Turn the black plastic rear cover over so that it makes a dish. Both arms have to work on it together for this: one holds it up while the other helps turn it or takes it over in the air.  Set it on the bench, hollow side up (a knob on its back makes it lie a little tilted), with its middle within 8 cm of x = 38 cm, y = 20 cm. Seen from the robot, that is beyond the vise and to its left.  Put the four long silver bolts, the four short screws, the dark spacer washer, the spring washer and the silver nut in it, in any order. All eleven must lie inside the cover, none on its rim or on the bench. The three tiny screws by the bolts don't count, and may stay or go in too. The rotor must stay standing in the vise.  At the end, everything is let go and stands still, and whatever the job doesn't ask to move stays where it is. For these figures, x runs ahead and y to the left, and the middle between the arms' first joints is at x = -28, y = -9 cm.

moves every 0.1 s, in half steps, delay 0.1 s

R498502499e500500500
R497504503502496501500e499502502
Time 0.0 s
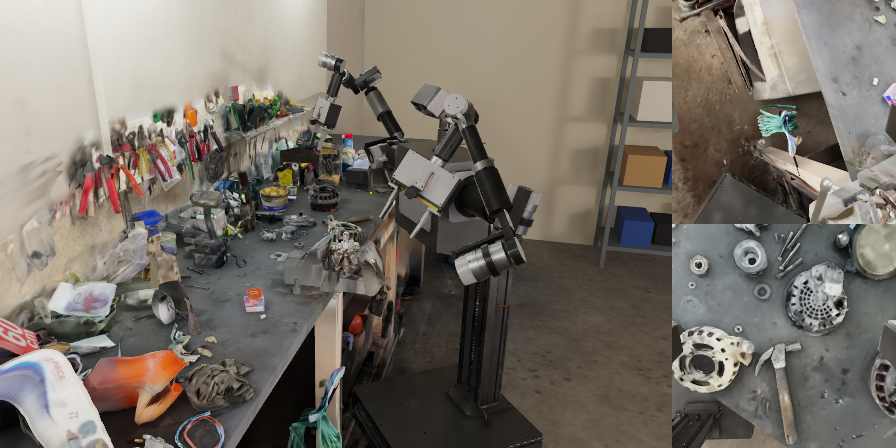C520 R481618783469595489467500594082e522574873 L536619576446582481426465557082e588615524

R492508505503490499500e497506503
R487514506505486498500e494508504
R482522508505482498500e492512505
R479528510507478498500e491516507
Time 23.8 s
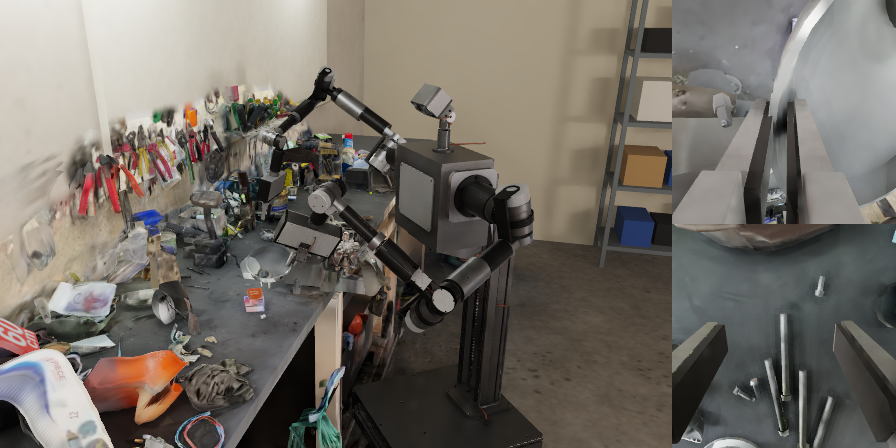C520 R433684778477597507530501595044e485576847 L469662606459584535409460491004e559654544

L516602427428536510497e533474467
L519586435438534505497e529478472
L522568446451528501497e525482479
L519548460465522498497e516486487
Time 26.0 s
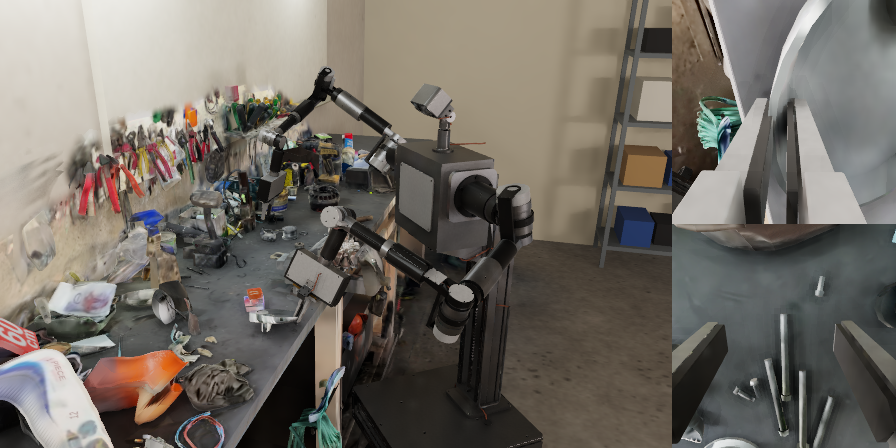C520 R433684778477597507530501595044e485576847 L474688588457590492419466547005e567648536

L500506500
L500506500
L500506500
L500504500
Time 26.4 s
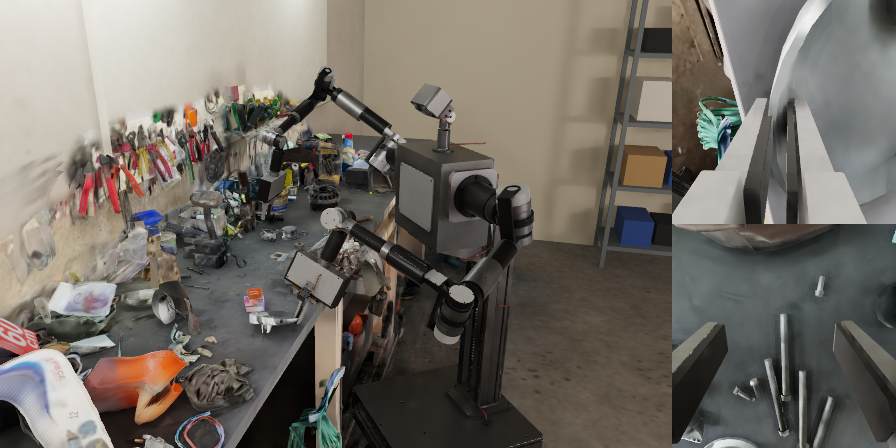C520 R433684778477597507530501595044e485576847 L474690588457590492419466547005e567649536

L500504500
L500506500
L498506499
L500506500
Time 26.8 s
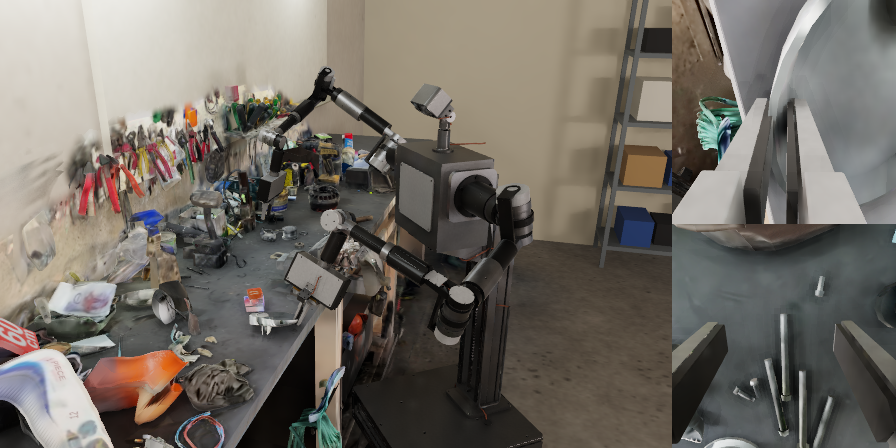C520 R433684778477597507530501595044e485576847 L474691588457590492419466547005e567649536

L500504500
L500504500
L500506500
L500500500
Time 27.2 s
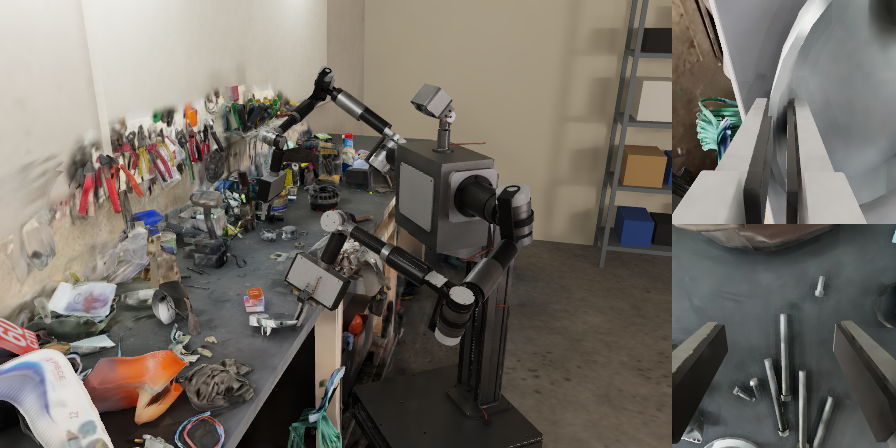C520 R433684778477597507530501595044e485576847 L474691588457590492419466547005e568649536

L500500500
hold
hold
L500500500500500500515
L500500500500500500515
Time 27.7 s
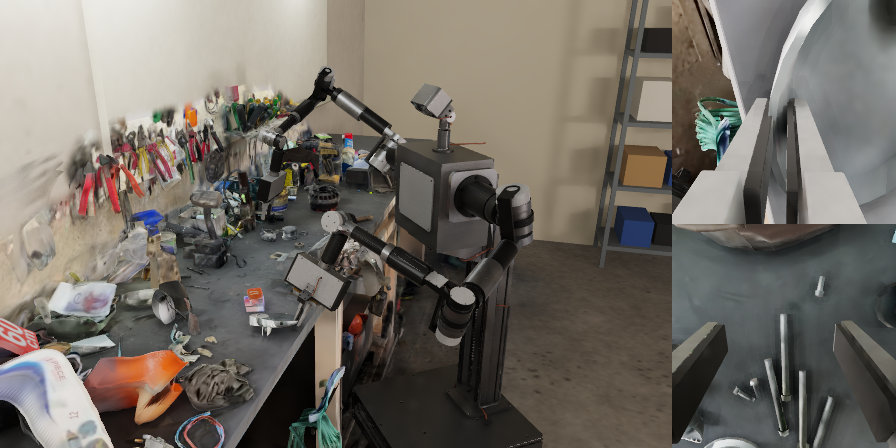C520 R433684778477597507530501595044e485576847 L474691588457590492419465547009e568649536

L500500500500500500505
hold
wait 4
L510480502
L520458503
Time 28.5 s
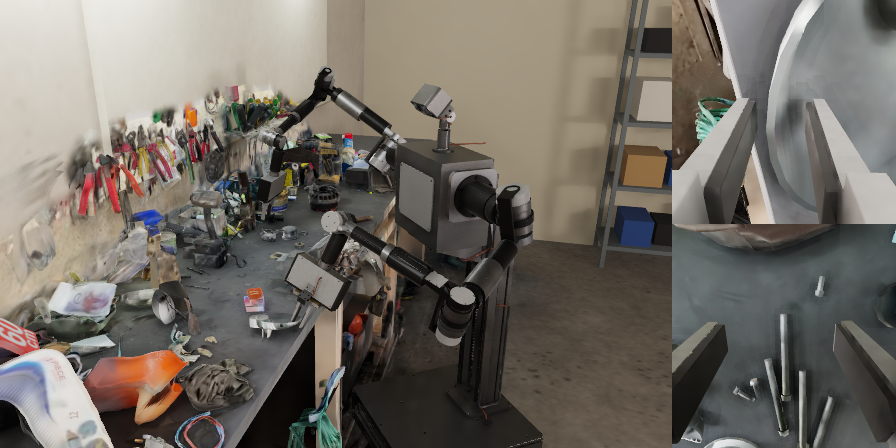C520 R433684778477597507530501595044e485576847 L475691588458590492419466547019e568649535

L533434497
L544420490
L547414481
L549418477
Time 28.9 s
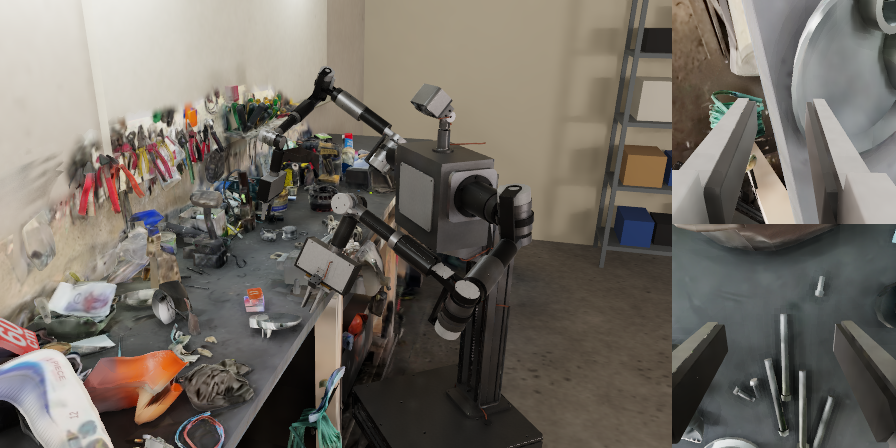C520 R433684778477597507530501595044e485576847 L482678587458590492418466547019e570644533

L550420474
L551420470
L550420467
L550422467
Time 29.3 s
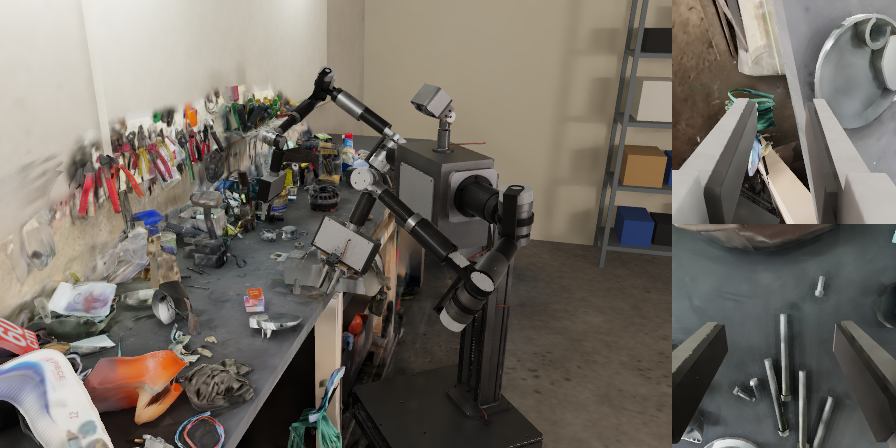C520 R433684778477597507530501595044e485576847 L494662581458590492418466547019e575637529

L551422470
L551422470
L550422467
L552422468
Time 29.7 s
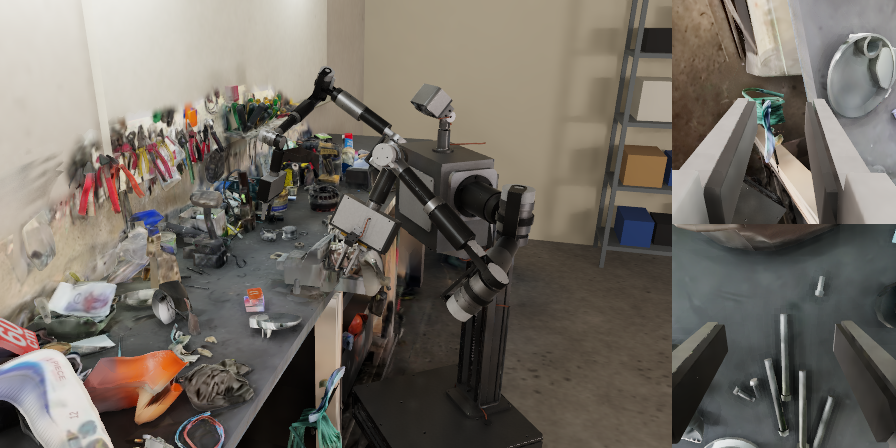C520 R433684778477597507530501595044e485576847 L505646575458590492419466547019e581630526

L551422470
L551422470
L528452481
L506484494
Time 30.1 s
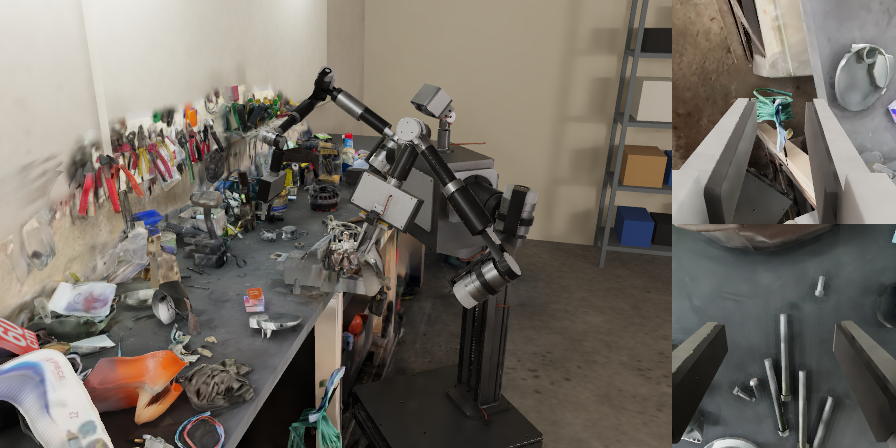C520 R433684778477597507530501595044e485576847 L516631569457590492419466547019e586624524

hold
hold
hold
R502508501502498501475
R502516501502496501475
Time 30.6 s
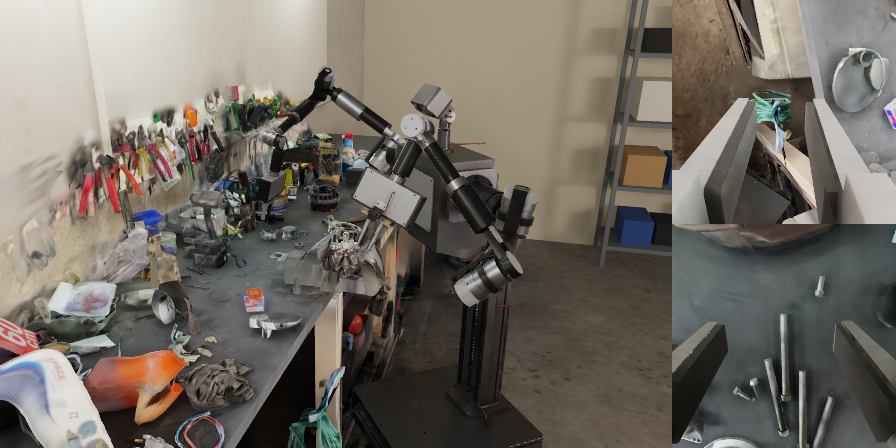C520 R433684778477597507530501595036e485576847 L516629568457590492419466547019e587623524

R504520501501496498491
R504520501501496498500
R502520501
R502518501500496500500
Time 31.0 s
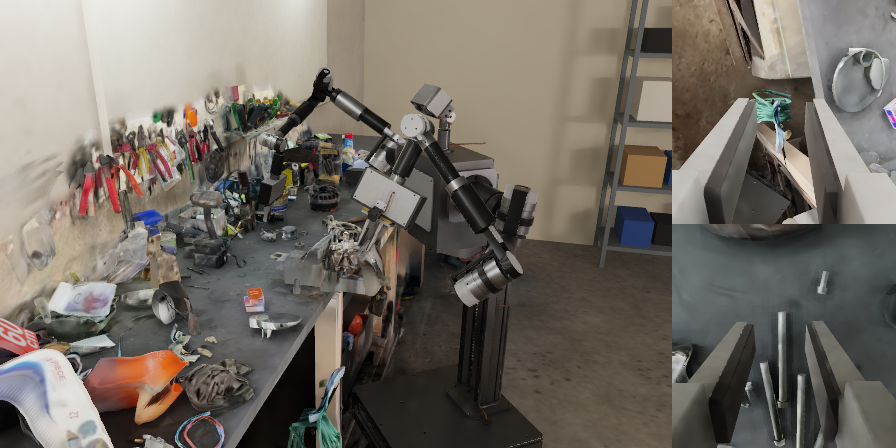C520 R433688778477597507528500596021e484577846 L516629568457590492419466547019e587623524

R502516501
R502516501
R501516503
R502514501
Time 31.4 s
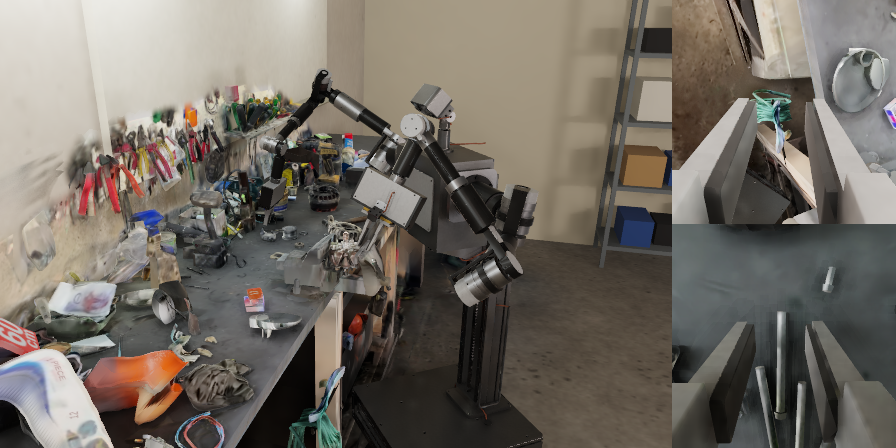C520 R433691778477597506526500597021e483578846 L516629568457590492419466547019e587623524

R500512500
R500510500
R500510500
R500510500
